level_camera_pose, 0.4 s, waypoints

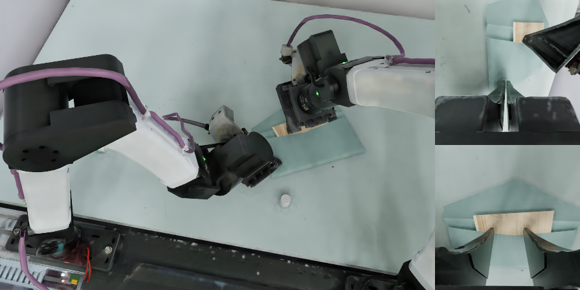R 182 666 439, -14 89 42, 94 -1 33, 46. L 118 669 348, 51 57 64, 60 -77 21, 0. Camera 689, 0 87 50, 100 0 0
R545667360486589542594499533046 L530667337551557564560423521000

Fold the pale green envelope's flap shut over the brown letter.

R544659366483584551595499532046 L527670336548560563564426522000
